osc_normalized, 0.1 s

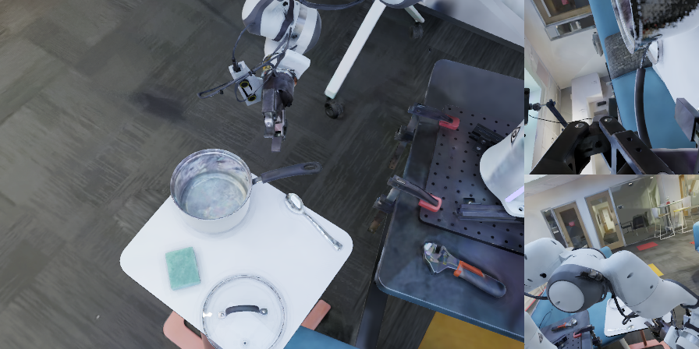R 491 40 113, -25 97 -6, -24 -12 -96, 57. Camera 313 594 974, 17 -47 -87, -94 -34 0

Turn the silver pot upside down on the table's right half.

[-0.038, 0.066, -0.005, 0.006, 0.002, -0.011, -0.27]
